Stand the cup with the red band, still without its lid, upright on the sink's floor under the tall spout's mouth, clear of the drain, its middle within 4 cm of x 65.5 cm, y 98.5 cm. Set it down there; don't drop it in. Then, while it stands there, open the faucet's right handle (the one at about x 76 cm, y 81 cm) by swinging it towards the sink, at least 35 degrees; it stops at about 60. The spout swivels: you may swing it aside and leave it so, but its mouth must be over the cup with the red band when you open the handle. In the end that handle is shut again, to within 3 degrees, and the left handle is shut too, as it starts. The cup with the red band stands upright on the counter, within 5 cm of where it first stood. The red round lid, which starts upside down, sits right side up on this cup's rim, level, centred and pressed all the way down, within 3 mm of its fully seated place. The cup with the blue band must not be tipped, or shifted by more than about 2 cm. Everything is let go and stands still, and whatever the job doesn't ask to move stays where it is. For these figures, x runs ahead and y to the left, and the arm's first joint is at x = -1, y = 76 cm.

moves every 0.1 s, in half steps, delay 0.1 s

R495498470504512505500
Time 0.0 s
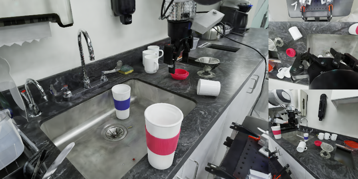C530 R540562391509599510434513426084e627451324

R488494442509524509500
R487494439509526509500
R487490423511530513500
R490486416512536515500
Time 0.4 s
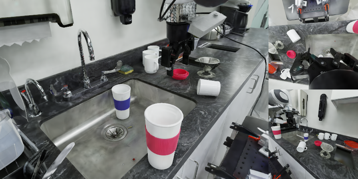C530 R537562383509599513425515436084e629452320

R495488429510530515500
R493486424511532517489
R493486419513536518489
R493490433509530516490
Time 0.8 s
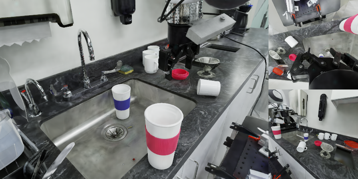C530 R535561373506598517416514448073e633454315

R492490426511532517467
R492490421511536517467
R494492434510532515467
R493490428512532515473
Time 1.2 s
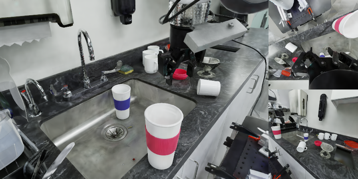C530 R533560362503598522408512462058e637456310

R492490421512536515482
R494490434509530514491
R495490427509534514500
R497490421510538515500
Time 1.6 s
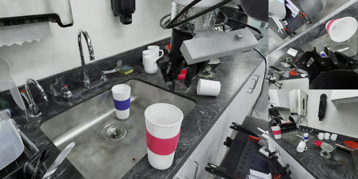C530 R530559352501596527403507477039e640458305

R499490434508532511500
R499488429508532511500
R496484430508532511500
R495484432506532510500
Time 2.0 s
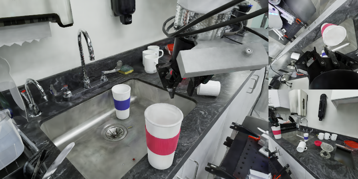C530 R529559342499595532400502492039e643460301

R498486449503522506500
R498486456504520505500
R499488463503520504500
R497488462503520504500
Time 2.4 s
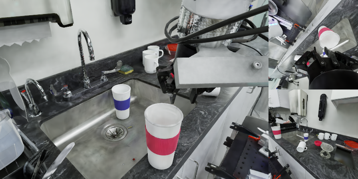C530 R528559334499593536400498503039e643461299

R497488467501518503500
R497488471501514503500
R497490476501514503500
R499490477501514503500
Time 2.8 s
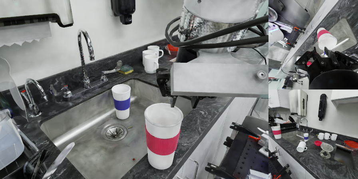C530 R527558331499593537400495508039e643462298

R499490477502514501500
R500490479500512500500
R499490484500510500500
R501490489498506499500
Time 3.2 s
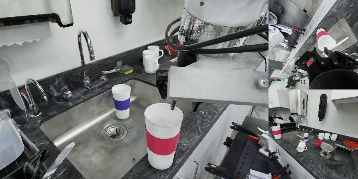C530 R527558329499592539401494511039e643462297

R502492492
R504492493
R504492493
R500492496
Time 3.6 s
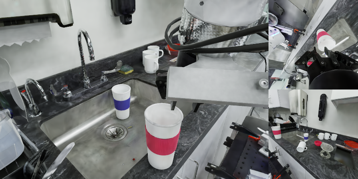C530 R527558328500593538401495513039e643462296

R501492498
R500496500
hold
hold
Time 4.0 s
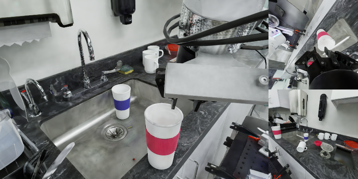C530 R527557328501593538401495514039e643463296

hold
R502518505
R502534510
R501544514
R500540513
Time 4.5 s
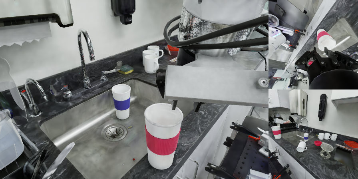C530 R528559328502592539401496515039e642463295

R496540512
R493538510
R491536509
R491536509
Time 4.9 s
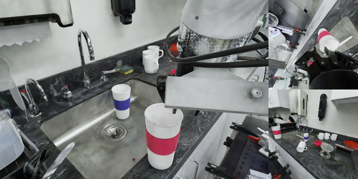C530 R529562330502592539401496515039e641463295

R493530505
R493528505
R491530504
R491526504
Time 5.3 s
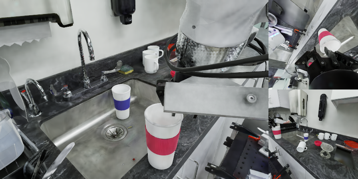C530 R529565331502592539401497515039e640462295

R491526504
R491524504
R492520502498498504460
R492518502498498504460
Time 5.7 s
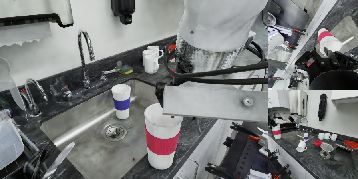C530 R529566331503592538401497515038e639462295

R493516501500498504462
R493516501500498504471
R493516501500498504481
R497514501498500504490
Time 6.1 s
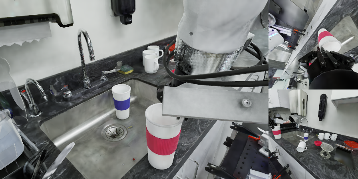C530 R527566331501592538401495514007e638462295

R502514501499500502493
R502514501499500502493
R504514502500500500493
R504514502
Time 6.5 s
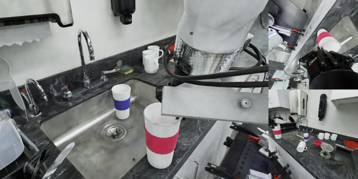C530 R527566331500592538401495514007e638462295

R504514502
R504514502
R504514502
R504514502
R504514502
R504514502
R504514500
R504514502
R504514502
R504514500
R504514500
R504514500
R504514500
R504514500
R504514500
R504514500
R504486502
R504460502
R483458523500504500493
R464456547
R459458548500504500493
R445468561501504498493
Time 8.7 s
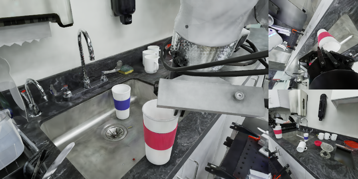C530 R525564335501593538402494517007e636461296

R436480566501504498493
R426488572501504498493
R417498571500504500493
R413504570500506500493
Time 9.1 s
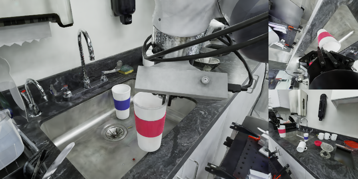C530 R517565347503593538402495520007e624458301

R413506567499506502493
R413510567499508502493
R413512567501508503493
R411514566501508503493
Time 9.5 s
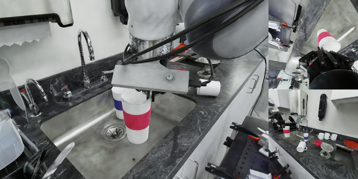C530 R510568357506592538403496523007e612455312

R410516563498508504493
R407518564497508505493
R410518563494510506493
R412522564491512504493
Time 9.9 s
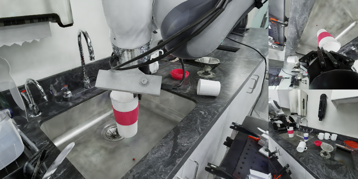C530 R500573366506591541403495525007e600455334

R413528567492512502493
R418534570496512500493
R421536569498512499493
R420536571503512499493
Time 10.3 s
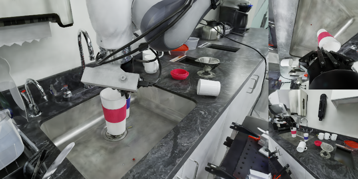C530 R490579375506593535405495529007e592461358

R420532573505512498493
R420530578507510499493
R422528579507510499493
R439518563508508498493
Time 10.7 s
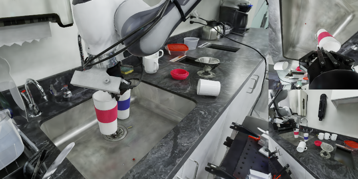C530 R481585384507594533406495533007e584470369

R442516562508508498493
R445514561510508498493
R453506554510506498493
R456506554511506497493
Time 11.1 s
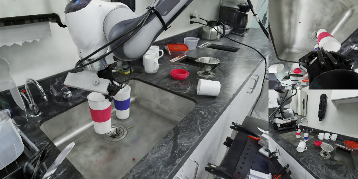C530 R475590390508594532407495537007e578477374

R459504551511504497493
R465500545511504497493
R470502540511502497493
R475504539511502497493
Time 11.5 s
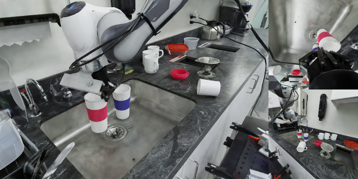C530 R471593394509595531408495539007e575481376

R479504536512500495493
R482502534512500495493
R484502530512500495493
R487500529513500498493
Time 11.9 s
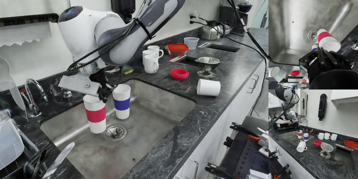C530 R469596396509595531408496540007e572484377

R487502529513498498493
R489502530513498498493
R488496527513500498493
R487492525513500498493
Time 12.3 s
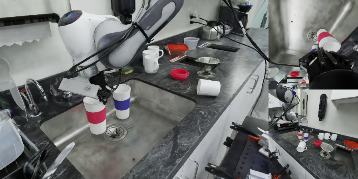C530 R469598397510594532408496540007e572485377

R488488523512500499493
R489486521512500499493
R491486522513500498493
R491486522513500498493
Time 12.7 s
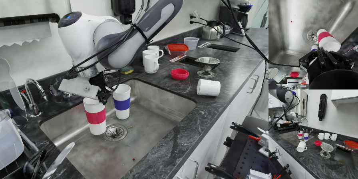C530 R468598397510594532408496539007e571486377

R494486520510500498493
R498490512507500499493
R501492507
R504496505
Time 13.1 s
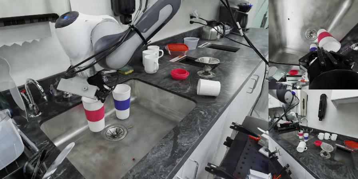C530 R466597399510593536408495539007e570486376

R505498503
R504498500
R504498500
R504498497
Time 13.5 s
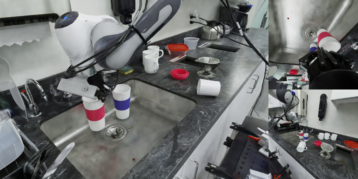C530 R467596400510593537408494539007e570486376

R504498497
R504498497
R503498499
R504498500
R504498500
R505500498
R505500498
R503512499
R501520498
R500522500
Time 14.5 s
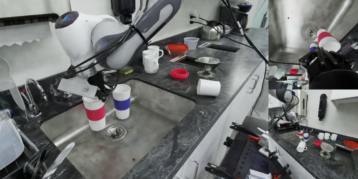C530 R468597400511592537408495539007e570486375

R496524498
R490524497
R488524498
R486526497
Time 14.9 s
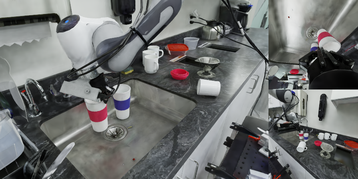C530 R469599400512592538408496540007e570486375

R484528496
R482530495
R482530495
R480526494495498504493
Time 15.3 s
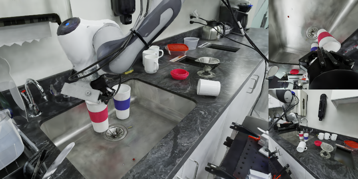C530 R469600400512592538408496540007e569486375

R480522494495498504493
R480520494495498504493
R480518496495498504493
R480518496495498504493
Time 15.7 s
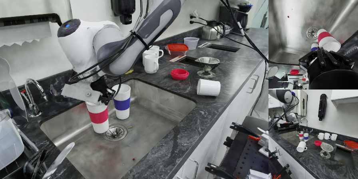C530 R469601400512592538408496539007e569487375

R483516498
R485512499
R488506501
R492500502
